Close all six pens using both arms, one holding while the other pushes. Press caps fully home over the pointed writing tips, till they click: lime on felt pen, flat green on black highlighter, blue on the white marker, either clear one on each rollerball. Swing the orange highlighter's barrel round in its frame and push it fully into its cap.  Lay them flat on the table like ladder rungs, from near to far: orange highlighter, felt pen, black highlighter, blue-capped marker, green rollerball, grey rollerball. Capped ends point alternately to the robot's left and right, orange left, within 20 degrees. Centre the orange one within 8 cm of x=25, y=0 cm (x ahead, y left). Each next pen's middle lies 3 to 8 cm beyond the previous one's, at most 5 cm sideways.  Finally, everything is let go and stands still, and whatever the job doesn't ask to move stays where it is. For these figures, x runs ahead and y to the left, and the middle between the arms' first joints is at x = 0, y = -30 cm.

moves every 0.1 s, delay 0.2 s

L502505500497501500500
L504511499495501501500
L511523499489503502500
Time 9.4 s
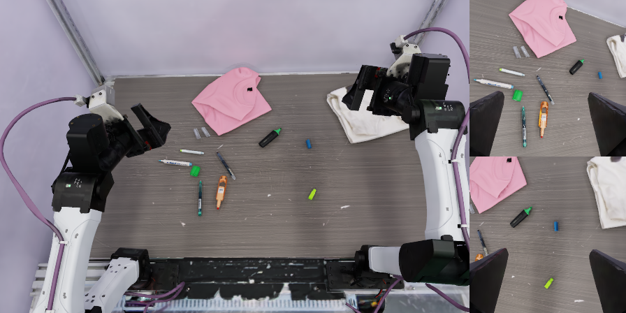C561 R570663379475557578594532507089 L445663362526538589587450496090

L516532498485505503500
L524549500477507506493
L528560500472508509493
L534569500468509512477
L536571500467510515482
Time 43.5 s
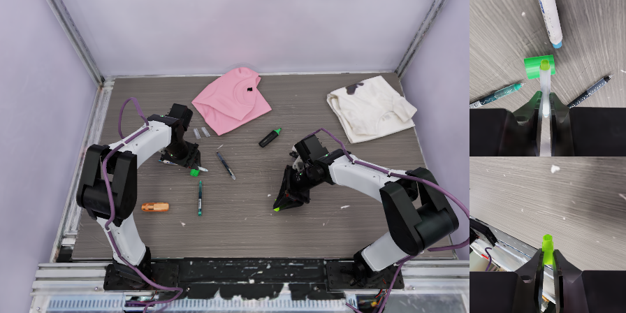C561 R518728334436577494577562482011 L462733370507598516538483591008

R441474472503464542490 L533473467524530487493
R449473481503469536490 L531476469521526489493
R459473493504478528490 L527479477517519491493
R468475499504483522490 L524482482513514492493
R480478501503489516490 L518485491510508494493
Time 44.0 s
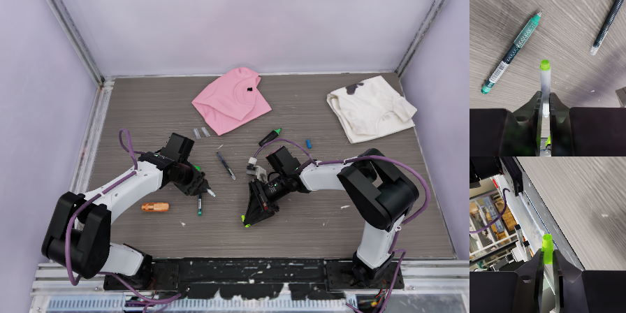C561 R497727323418544463545589507011 L472728350527591530563459566008

R486481503502493511490 L514487497507505495493
R491483501501495509490 L510488503506503496493
R492484500501495508490 L508488506506501496493
R493484499501495508490 L507488507506500496493
R493484500501496507490 L506488508506500496493
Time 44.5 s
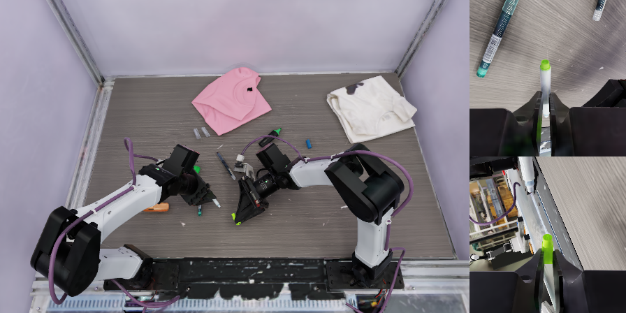C561 R492725324417537457536593511011 L476727343533589531569455557008

R493484499501496507490 L506487509506500496493
R493484500501496507490 L507487509506500496493
R494486500501496506490 L506488508505500496493
R496490499501497505490 L505491506503500497493
R499495498501498502490 L503494504
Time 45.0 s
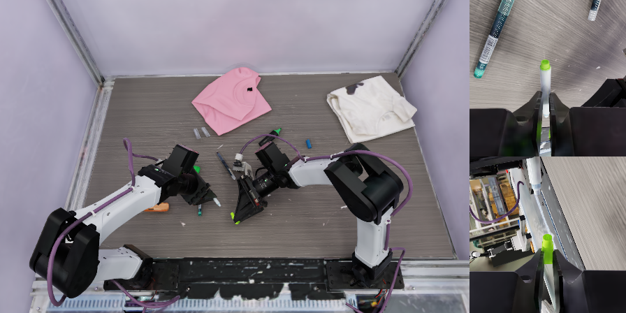C561 R491723324417534456532594512011 L477726344534588533568452556008

R500499498 L502496503
L502496502
L502497502
L502497502
L502497502
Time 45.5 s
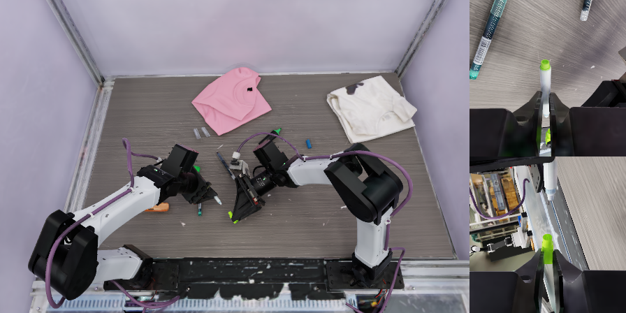C561 R491721324417532454528595514011 L477725345535587535567450555008

L501498501
hold
hold
hold
hold
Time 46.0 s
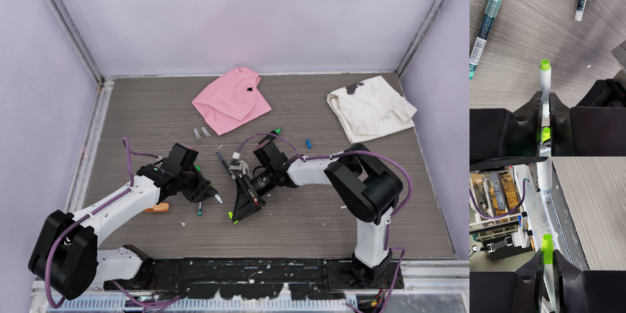C561 R491722323417532454529595514011 L478724345536586536567449555008

hold
L502501498500501500493
L504501496500502500493
L506501494500504500493
L508501493500504500493
L508501492500505500493
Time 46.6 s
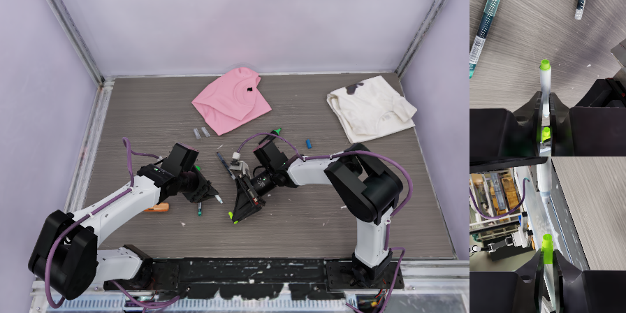C561 R491722323417532454529595513011 L478724345537586535567449554008

L509501491500505500493
L508501491500505500493
L508501491500505501493
L506501492500504500493
L503501496
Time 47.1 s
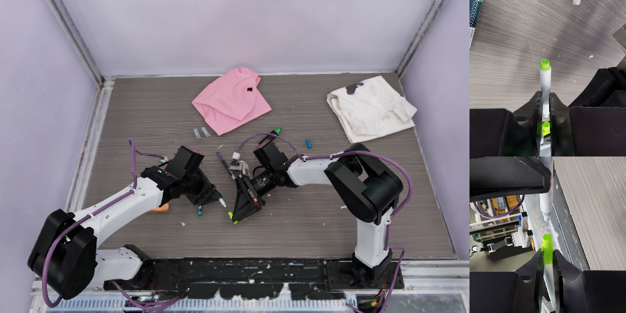C561 R491722323417532454529595514011 L481724342538586533570449550008

hold
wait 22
L502501495500499501493
L503501491500498501493
R499499503501501501490 L506502484498497500493
R498499507503502502490 L507502479496497499493
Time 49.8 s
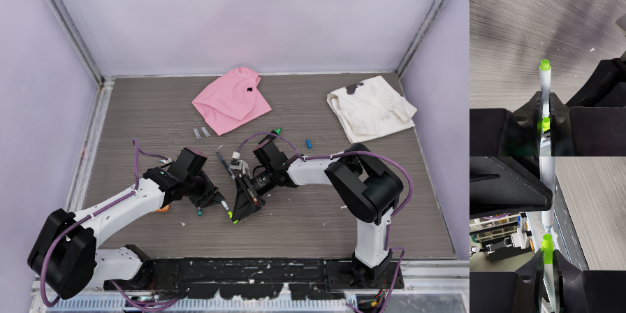C561 R491722324417533454530594514011 L483724340540586532572449548008

R494498517508504503490 L510502471491501497494
R491497524512506504490 L510503467488505496494
R487495534517509505490 L511502460484509495494
R484493544521511506490 L514502450480512493494
R483491547522511507490 L514502447479513493493
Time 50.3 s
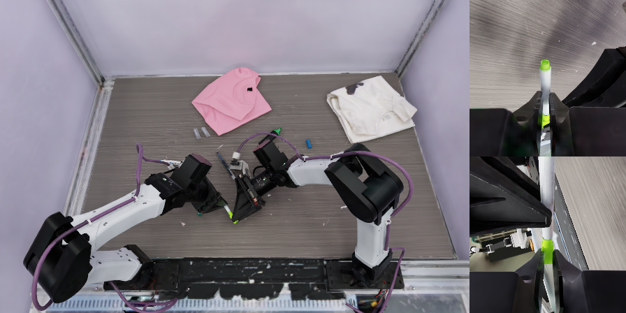C561 R491722324417533454529595514011 L485724337539586533570449549008

R482490551524512507490 L515502443477514492493
R482490550524512507490 L515502444477514492493
R482490550524512507490 L515501444477514492493
R485492540519510506490 L512502454482511494493
R488494530515507505490 L509502465486508496493
R492496519510505504490 L505502476490504497493
R495497509504502502490 L502502487495501499493
R498498503501501501490 L499501494497499500493
R500499497498499500490 L497501501500497502493
R500499498 L495501503500495502493
L493501505499494501493
L491501506499494501493
L490500507499493501493
L491500506499493501493
L492500506499494501493
L492501506499494501493
L492500506499494501493
L492501506499494501493
L492500506500494502493
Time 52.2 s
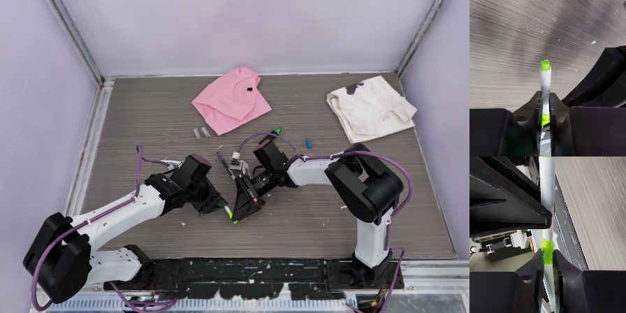C561 R491722324417532454529595514011 L485724337540586533570448549008

L492501505500494502493
L493501505500494502493
L493501505500495502494
R501501498 L493501505500495502494
R501501498 L494502504500495502494
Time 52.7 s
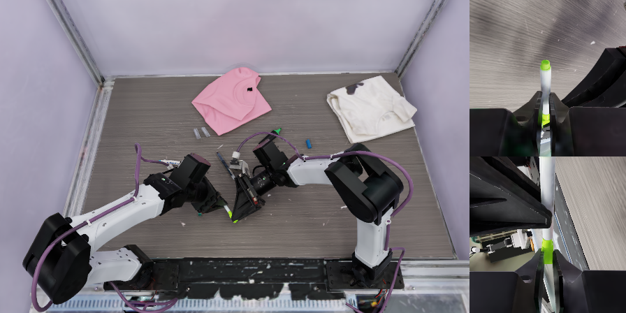C561 R490721324417532455529595514011 L485723337540585533569448550008

R502501498 L495502504500496502494
R502501498 L495502504500497502494
R502501498499500500534 L499501500501500502494
R501501497499500500534 L503501496502503502494
R501501497499500500530 L504501496502503502494
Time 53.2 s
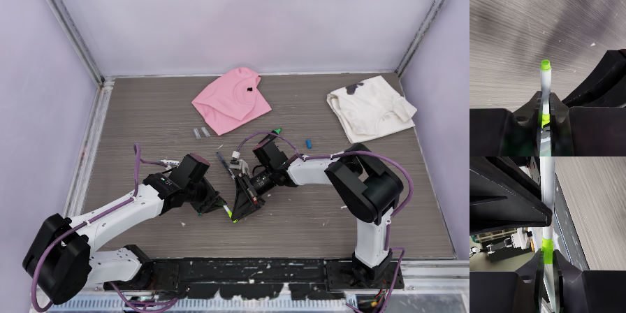C561 R490721324417532455529595514012 L484724337539586533568449553008

R501502499 L510499490500507499494
R507502500501500499500 L513498487499509498494
R512501500 L514498486499511497493
R521499504506499499500 L513499485498512497493
R528498510510500499500 L511499485498512497493
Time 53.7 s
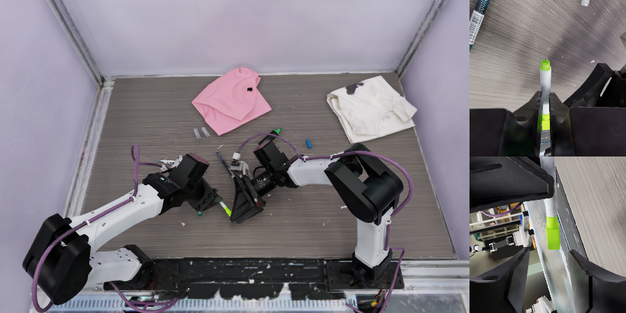C561 R491721323418532453529595512043 L481725340532587538566451557008

R531498524522500498500 L501502487497510498493
R530501533531500497500 L493504488496507500493
R527508548544496492500 L478507490492501502493
R525513559553492488500 L467509493490495504493
R526515570559483483500 L455511497486486507493
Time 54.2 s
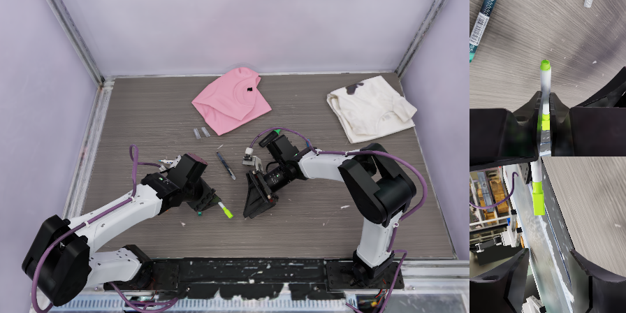C561 R501721328418539459532592524043 L479725340531587538565452558008

R530517574561476479500 L448512498483481508493
R532517576558468475500 L440511502481474509493
R535522575553462470500 L435509508479468509493
R538526571546457466500 L436506513479466507493
R539524568542453464500 L437506515480465505493
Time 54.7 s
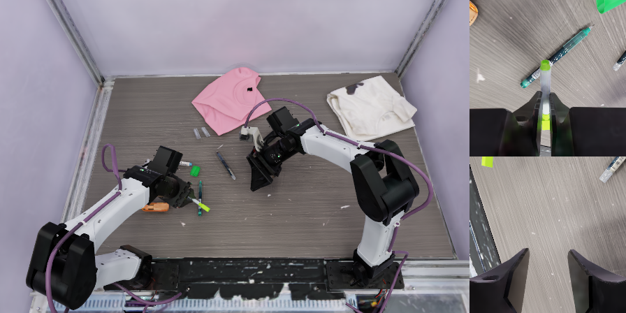C561 R506722352431570480529551581043 L457729344510595530547469582008

R538519565536449463500 L445508514482470503493
R537516563531446463500 L453510513484474501493
R533514559525447463500 L468513512488482499493
R531513553519448464500 L477514511491488498493
R527510545513454467500 L491516506494495497493
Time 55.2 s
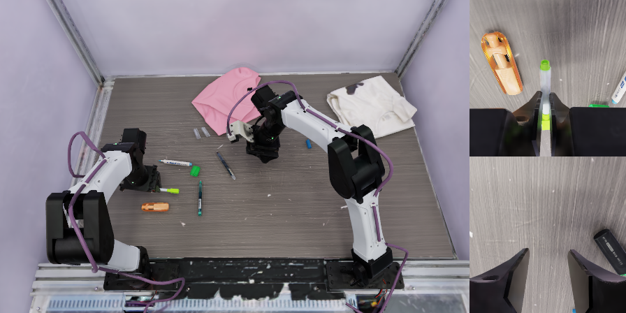C561 R515729378467594493489504599043 L430733353491599510504490599008

R524508539509460471500 L499516506497499496493
R520506529506469476500 L505515506499502496493
R518504520504477480500 L507515505500503496493
R515503513503484485500 L508514501499503496493
R511502510502490488500 L509513497498503496493
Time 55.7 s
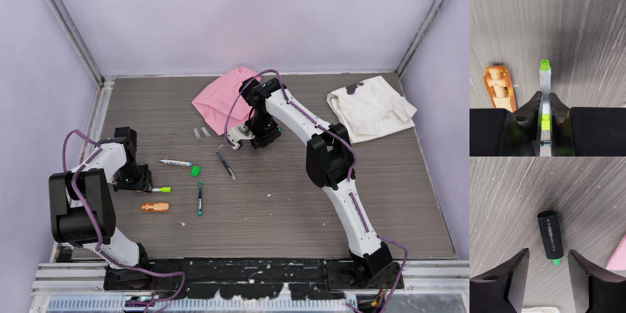C561 R519732396494600500445497584043 L424739354489599501493498600008

R510502507502493491500 L509510495498503496493
R508502505502496492500 L509508495498503496493
R510504501501497492500 L509506496498503496493
R509503501501498493500 L509506496498503496493
R509503501501498493500 L509505496498504495493
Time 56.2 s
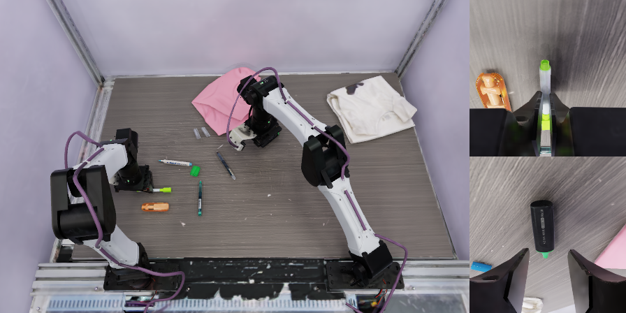C561 R520732400500600502437499578043 L424741355489599502493497600008

R509503501501498493500 L509505496498504496493
R507503501500498494500 L509503497499503496493
R505504500500499496500 L507502498499503497493
R502503500 L506501498499503498493
L504501499
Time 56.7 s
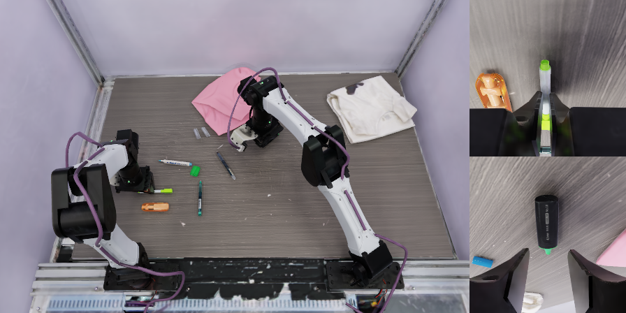C561 R521732400504600502436501577043 L425742354491600501493499600008

L502500499
hold
hold
hold
hold
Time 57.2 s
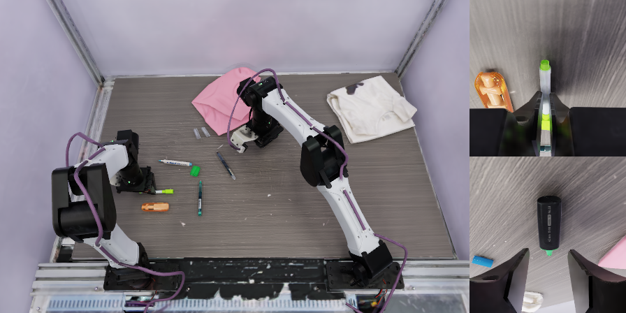C561 R522733400506600502436502577043 L425743354493600501495499600008

L500500501500500500529
L500500501500500500529
L500499501500499500525
L500499501
L500493499500500500500
R500498501 L500487496498500500500
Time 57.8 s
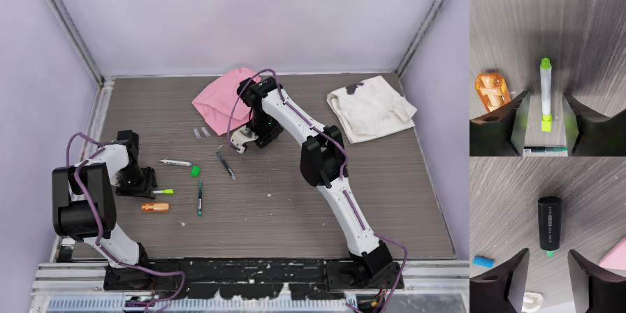C561 R522733400506600502436503577043 L425743354493600500495499600036

R500498501 L502477497499504500500
R500498501 L503467500501508500500
R499497501 L508463510505519500500
R499496502 L512464515508527500500
R499497501 L519474517509539501500
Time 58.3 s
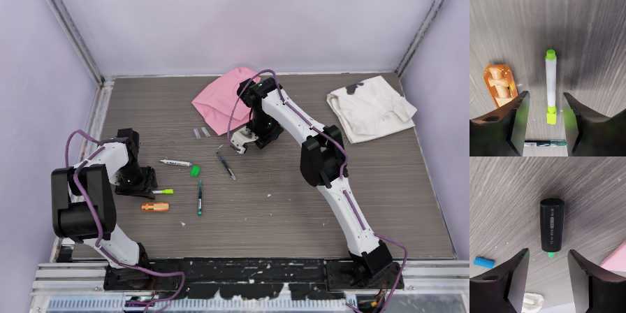C561 R522734399506600501436503577043 L426739353493600499500501600036

R499497501 L525482518510547502500
R499497502 L530485522512555503504
R500497501 L533485528515561504500
R500497501 L534484534518563505507
R500497501 L535485536519564505505
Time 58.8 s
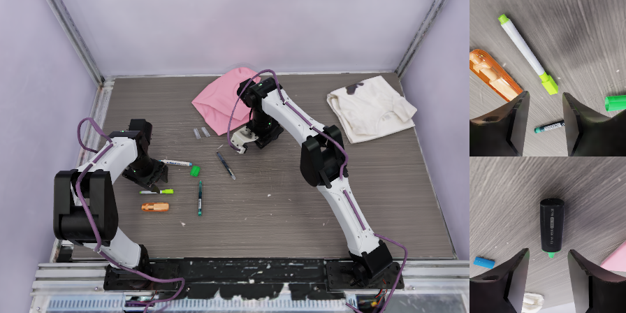C561 R522734399506600501436503577043 L435734356494599508548495588037

R500497501 L535486537520563506506
R499497501 L536486538520563507500
R500497501 L536487538521559508500
R500497501 L537487537521555508500
R500497501 L532489534519545506500
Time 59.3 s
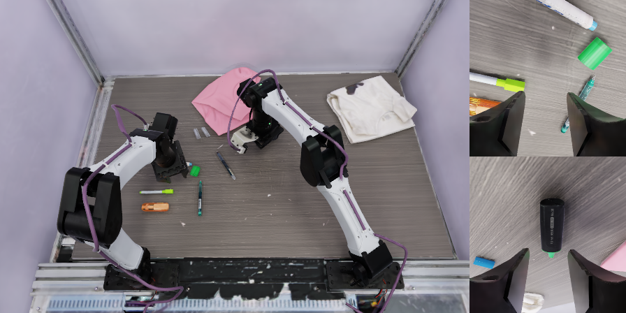C561 R522734399506600501436503577043 L449732362502597526595490529045

R499497501 L528492532518537504500
R499497501 L521496527515525502500
R500498501 L516499523512517500500
R499498501 L511502516508510499500
R499498501 L507505510505505499500
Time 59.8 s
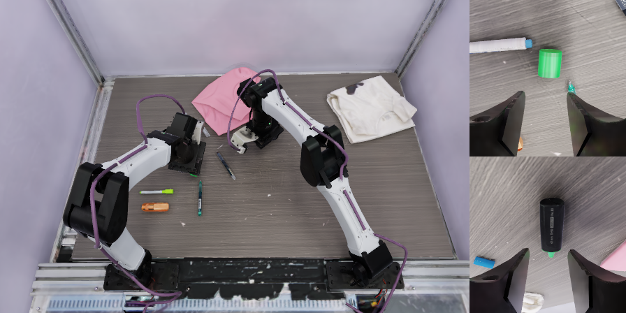C561 R522733399506600501436503577043 L458732368511593536598497478045

L505504506503503498500
L504501506503501498500
L504498507503501498500
L505498507503501497500
L504498507503501497500
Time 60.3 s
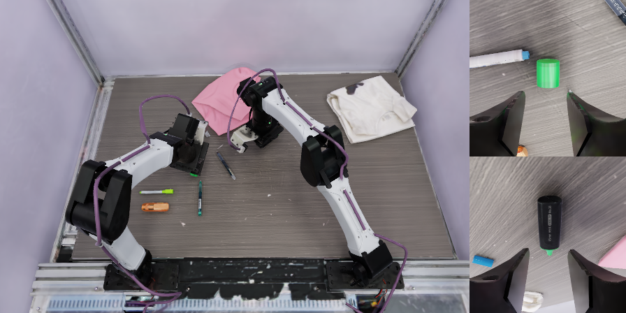C561 R522733400506600502436502577043 L459734369512592538596499473045

L504498507503501497500
L504498506503501498500
L504499503
L502500501
hold
hold
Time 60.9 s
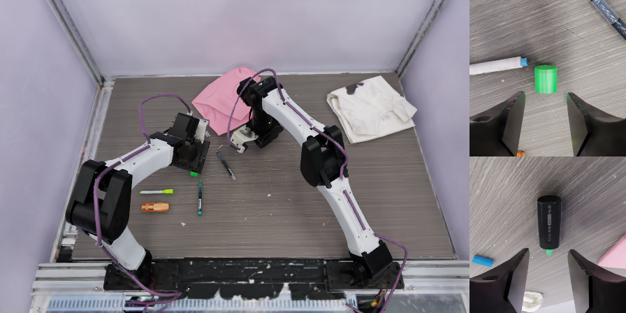C561 R522733400506600502436502577043 L460734371514590540596498472045

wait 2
R498505501 L498502498497499503500
R496509502501500500500 L496505497494499506500
R495515502 L496506500492498508500
R495522500 L498504503492498510500
R497526498 L499503508495498508500
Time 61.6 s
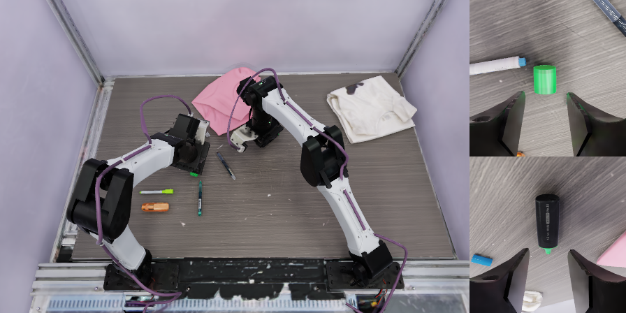C561 R521732400505600503436501577043 L460736370513592538596498472045

R499528496 L499506508498498507500
R501525496 L497509505498498505500
R502523496 L497510504499498503500
R501517497499501499500 L497507505501498502500
R501511498 L498505506502498502500
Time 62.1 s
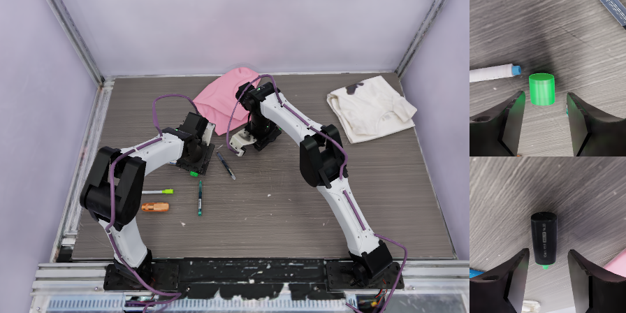C561 R521739400505600503435501576043 L461740371507595531596503471045

R500507499 L498505504
R501507497 L496507501500498502500
R502506496 L495506499499498503500
R502506496 L496504499499498502500
R502506496 L496504499499498502500
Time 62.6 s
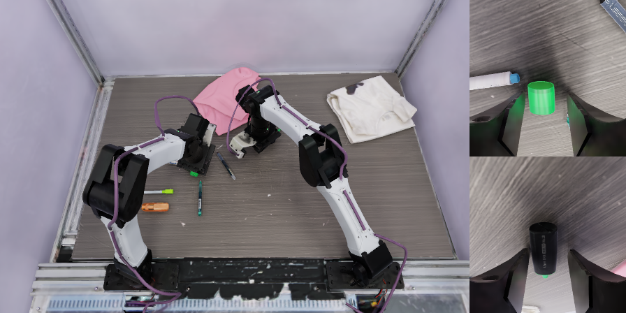C561 R520741400505600503435501576043 L461742372507595532596503471045

R502503497 L496504499499498502500
R502503497 L496504499499498502500
R502503497 L497504499
R501503497 L497504499499498502500
R501503498 L497504499500498502500
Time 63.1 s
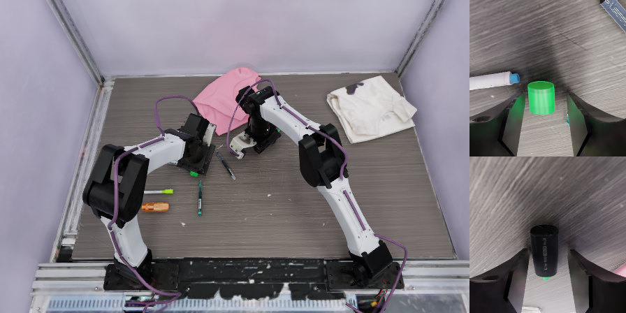C561 R521742400505600503436501577043 L461742372507595532596503471045

R501503498 L496504499500498502500
R501503498 L496504499499498502500
R501503498 L496504499499498502500
R501503498 L496504499499498502500
R501503498 L496504499499498502500
R501503498 L496504499500498502500
R501502498 L497504499
R501502498 L497504499
R501502498 L496504499499498502500
R501502498 L496504499499498502500
R501502498 L496504499499498502500
R501502498 L497504499499498502500
R501502498 L496504499499498502500
R501502498 L496504499500498502500
R501502498 L496504499500498502500
R500502498 L497504499499498502500
R500502498498500499460 L496504499499498502460
R500502499498500499460 L496505499500498502460
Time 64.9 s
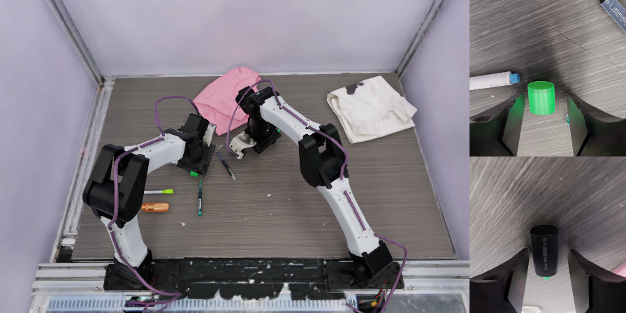C561 R521742400505600504436500577043 L461742372507595532596503471045

R499502500499500500468 L496504499500498503466
R497502503500500501475 L497504499499498502476
R498496502500500501475 L495499497498498503476
R499491500499500500475 L494494495497498503476
R498480501500500501490 L497483496498496501490
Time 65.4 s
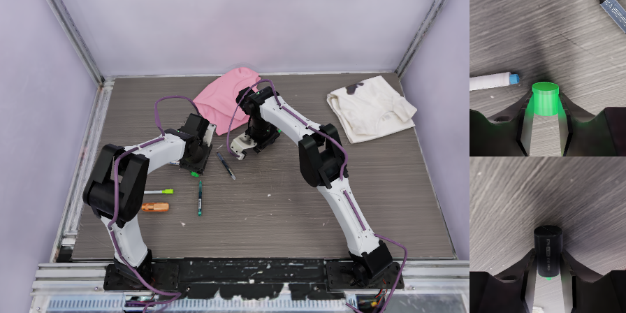C561 R521742399507600501436503577025 L461742372507595532596503471025

R497470502502500503490 L499472498499495498490
R493467504504500506490 L504463504502491492490
R491467505506501509490 L511455513506488486490
R487466507509501513490 L518453520510484478490
R484462508512501517490 L520455525511481472490
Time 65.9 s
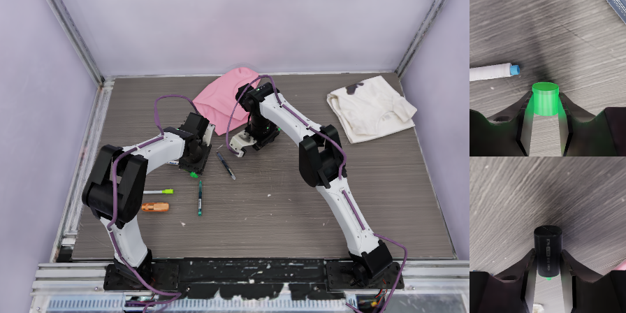C561 R521739398506600499436504577025 L461740371507595530596501473025

R480458508515502522490 L521458528511479466490
R476456510518502527490 L523458530511478462490
R474454510520501530490 L525459528511480459490
R472453510521501533490 L527457528510481458490
R469450511522499536490 L528453529511484456490
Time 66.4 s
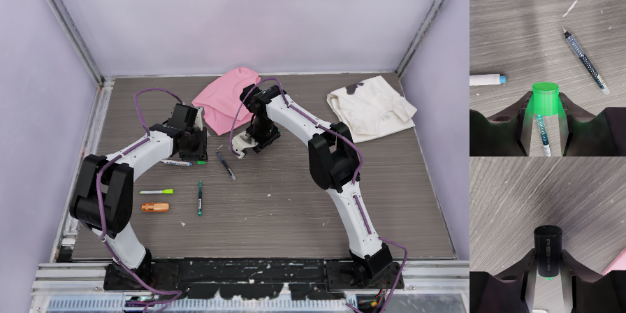C561 R518734393492600502438493578025 L468729378527586543596473493025

R468447511523499538490 L528448531511486455490
R468442510525497540490 L528445531511490454490
R467438509527496542490 L528441531511493453490
R465431506529492545490 L529439530510498453490
R463425504531489547490 L529441528508502453490
